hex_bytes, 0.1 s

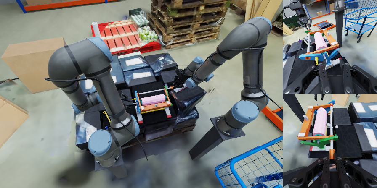R 279 944 799, -52 85 -12, -23 -1 97, 19. L -101 947 616, 79 61 0, -12 16 -98, 52. Camera 1146, -1 79 61, 100 1 0

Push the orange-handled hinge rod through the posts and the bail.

800800800800800800FEF800800800800800800748
